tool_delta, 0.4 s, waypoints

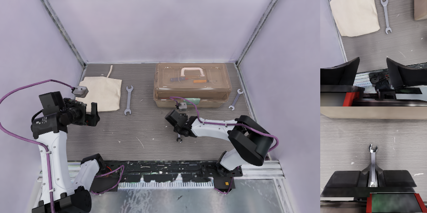R 97 846 349, -1 80 60, 100 1 1, 13. L -342 646 318, 11 75 65, 98 0 -17, 90. Camera 864, -1 87 49, 100 1 0

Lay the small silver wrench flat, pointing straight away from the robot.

R501503498499501499513 L500500500500500500499
